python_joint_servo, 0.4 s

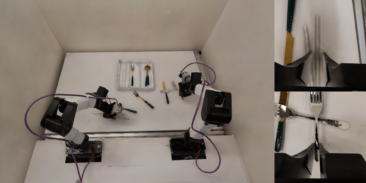R joints -9 94 47 -13 -17 -23, 344 -324 37, 52 21 -82, 33 -94 -4, 11. L joints -23 89 37 -29 42 75, 193 131 24, -14 -67 -73, -98 20 1, 23. Camera -186 10 954, 52 -2 -86, -3 -100 1
right.servo_j([-0.161, 1.635, 0.814, -0.223, -0.293, -0.404])
right.gripper.move(0.011)
left.servo_j([-0.396, 1.555, 0.654, -0.502, 0.737, 1.301])
left.gripper.move(0.023)

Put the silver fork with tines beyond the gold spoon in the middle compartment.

right.servo_j([-0.066, 1.541, 1.015, -0.438, -0.212, -0.284])
right.gripper.move(0.000)
left.servo_j([-0.405, 1.517, 0.659, -0.528, 0.732, 1.292])
